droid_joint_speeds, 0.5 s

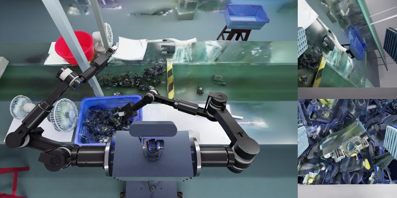R joints -19 103 -52 103 48 -56, 312 254 136, -11 68 -73, 95 28 13, 81. L joints -23 17 -113 106 -40 81, 623 234 496, 88 -35 -30, 11 -47 87, 82. Camera -140 7 1266, 49 1 -87, 0 -100 -1

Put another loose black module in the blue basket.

[0.42, -0.26, -0.37, -0.04, -0.08, 0.79, 0.00, 0.00, 0.00, 0.00, 0.00, 0.00, 0.00, 0.00]
